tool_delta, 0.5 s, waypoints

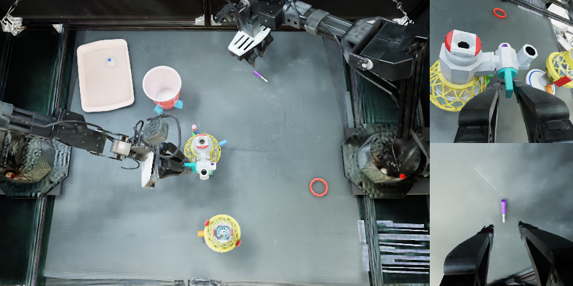R 123 864 485, 14 98 -14, 68 0 73, 28. L -58 814 168, 88 44 -15, 4 -40 -92, 7. Camera 934, 1 96 27, 100 -1 0

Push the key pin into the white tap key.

R501500539500492500501 L500500500500500500493
